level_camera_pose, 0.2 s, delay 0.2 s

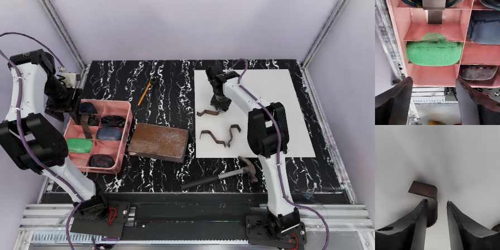R 136 818 567, 22 90 37, 86 0 -51, 24. L -433 669 426, -1 100 7, 100 1 -6, 52. Camera 852, -1 86 51, 100 1 0
R534704392522590537586500449024 L392667356499600507600501494052

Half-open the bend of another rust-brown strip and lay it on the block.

R534705392521590537586500449024 L392666356501599511600500493052
